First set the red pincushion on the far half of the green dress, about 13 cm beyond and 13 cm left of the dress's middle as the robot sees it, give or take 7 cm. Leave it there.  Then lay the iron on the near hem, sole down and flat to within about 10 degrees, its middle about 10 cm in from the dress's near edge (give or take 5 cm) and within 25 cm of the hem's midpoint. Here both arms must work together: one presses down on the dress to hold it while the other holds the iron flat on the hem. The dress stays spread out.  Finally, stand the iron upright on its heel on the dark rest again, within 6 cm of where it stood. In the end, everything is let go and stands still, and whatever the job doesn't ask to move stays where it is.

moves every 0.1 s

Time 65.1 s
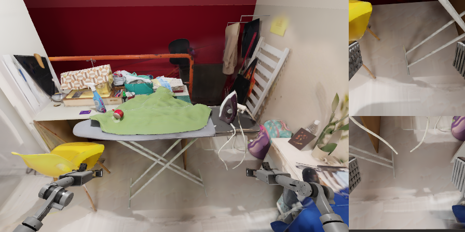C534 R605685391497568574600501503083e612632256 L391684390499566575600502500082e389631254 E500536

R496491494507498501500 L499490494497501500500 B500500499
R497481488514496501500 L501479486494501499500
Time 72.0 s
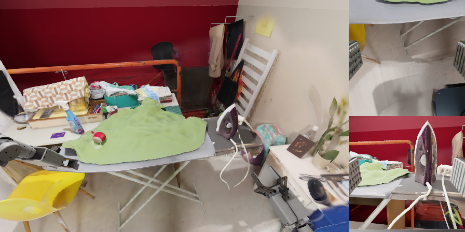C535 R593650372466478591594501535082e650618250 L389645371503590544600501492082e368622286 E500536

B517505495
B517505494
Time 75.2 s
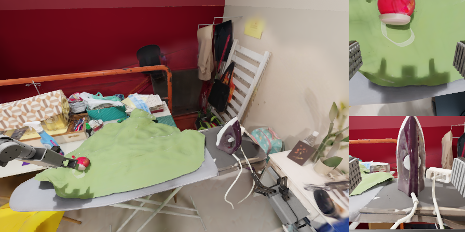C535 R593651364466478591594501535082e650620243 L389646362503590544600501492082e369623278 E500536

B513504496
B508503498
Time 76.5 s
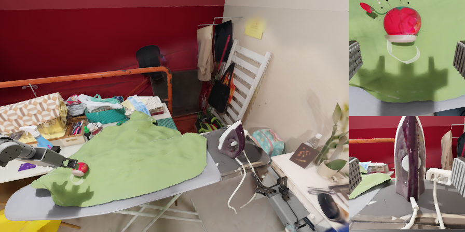C536 R589649365466478592594501535082e645617243 L384644364503590544600501491082e364621280 E500536

B516507500
B516507500
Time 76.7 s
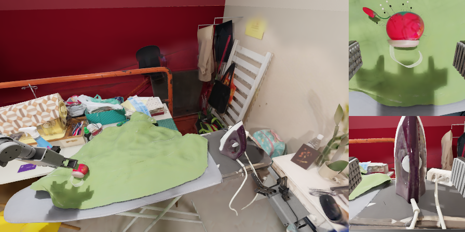C535 R590651367466478591594501535082e647619246 L386645365503590544600501492082e366622281 E500536

B511505500
B507504500
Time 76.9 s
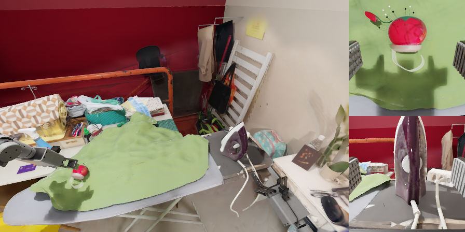C535 R592649366467478592594501535082e648617244 L388643365503590544600501491082e367621281 E500536

hold
hold
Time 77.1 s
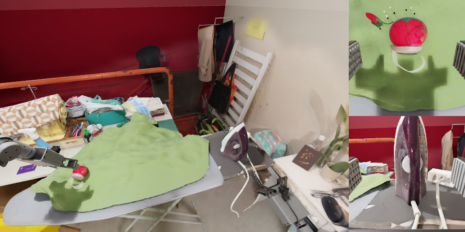C535 R592649366467478592594501535082e648617244 L388643365503590544600501491082e367621281 E500536

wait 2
L500513504
L501525508499501500500
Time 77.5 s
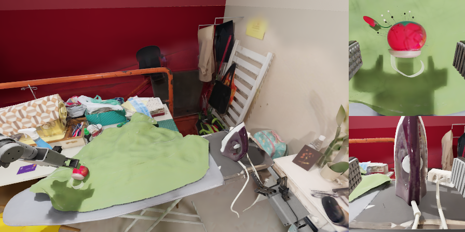C535 R592649366467478592594501535082e648617244 L388646367504590544600500491082e367621279 E500536

L501529507
L500527507
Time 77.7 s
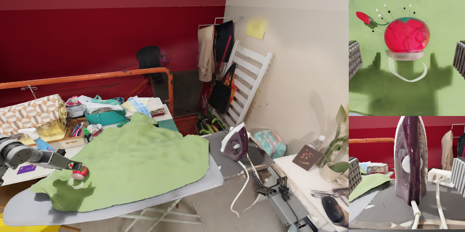C535 R592649366467478592594501535082e648617244 L388652368504590544600500491082e368622277 E500536

L501525508
L501525508500501500500
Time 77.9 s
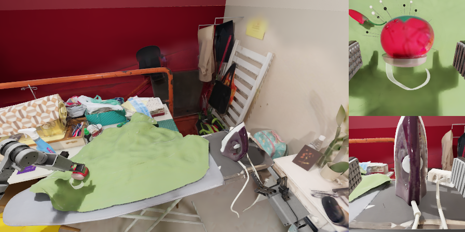C535 R592649366467478592594501535082e648617244 L389658371504590544600500490082e369623276 E500536

L501522508
L501520508
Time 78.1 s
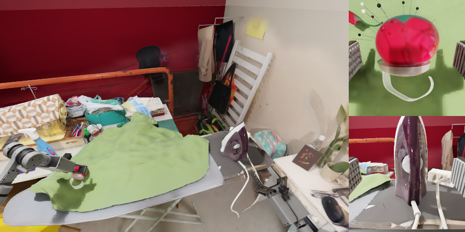C535 R592649366467478592594501535082e648617244 L389662372504590544600500490082e369624275 E500536

L501516507
L501513505
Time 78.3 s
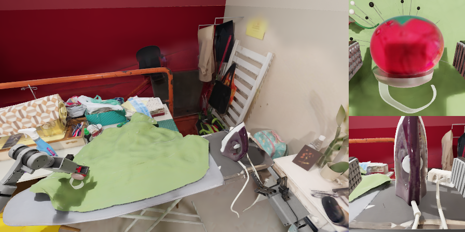C535 R592649366467478592594501535082e648617244 L389666374504590544600500490082e370624274 E500536

L500510504
L500509504
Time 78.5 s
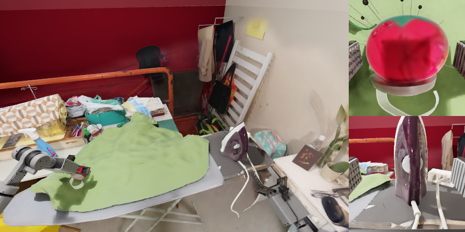C535 R592649366467478592594501535082e648617244 L389668375504590544600500490082e370624274 E500536

L500505502500500500495
L501501500500500500495
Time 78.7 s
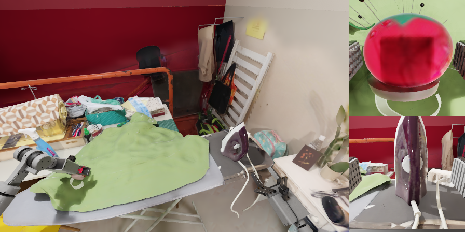C535 R592649366467478592594501535082e648617244 L389669375504590543600500490079e371624274 E500536

L500500500500500500495
L500500500500500500493
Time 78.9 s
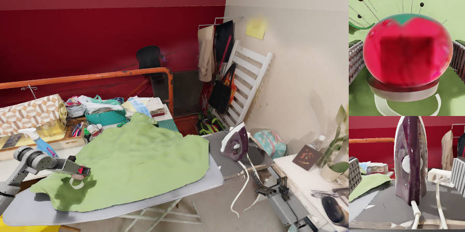C535 R592649366467478592594501535082e648617244 L389669375504590543600500490076e371624274 E500536

L500500500500500500493
L500500500499500500493
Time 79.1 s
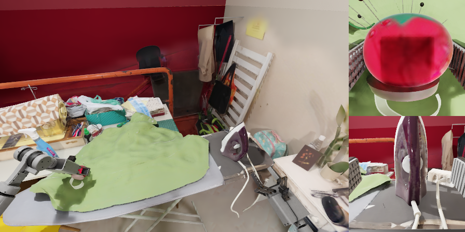C535 R592649366467478592594501535082e648617244 L389669375504590543600500490069e371624274 E500536

L500500500500500500493
L500499501501500500493
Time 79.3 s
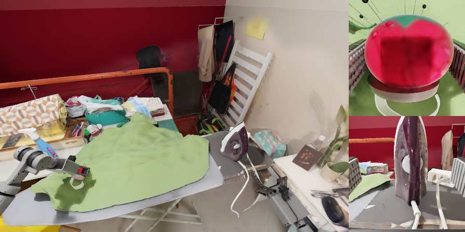C535 R592649366467478592594501535082e648617244 L389669375504590543600500490065e371624274 E500536

L500501499499500500493
L500500500499500500493
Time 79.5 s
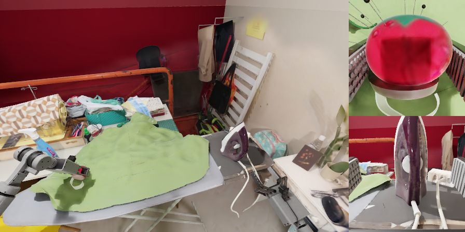C535 R592649366467478592594501535082e648617244 L389669375504590543600500490060e371624274 E500536

L500499501500500500493
L500500500500500500493
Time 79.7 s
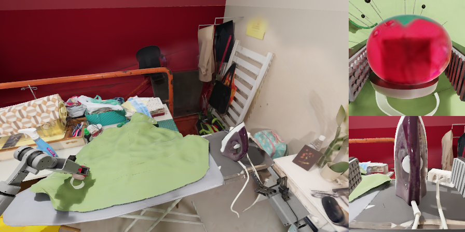C535 R592649366467478592594501535082e648617244 L389668375504590543600500490058e371624274 E500536

L500500500500500500493
L500500500500500500495
